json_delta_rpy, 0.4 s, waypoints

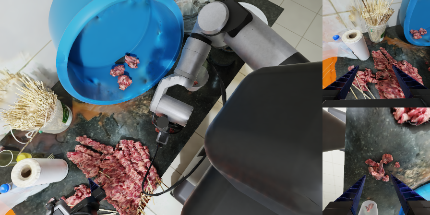R 260 -72 47, 1 0 -100, 95 32 1, 77. L 342 329 208, 79 -19 -58, -26 -97 -4, 103. Camera 169 80 874, 18 -21 -96, -79 -62 -1

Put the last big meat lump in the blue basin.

{"right": {"position": {"x": -0.8, "y": 0.5, "z": -26.3}, "rotation": {"roll": -0.1, "pitch": 0.0, "yaw": 0.8}, "grip": 0.75}}
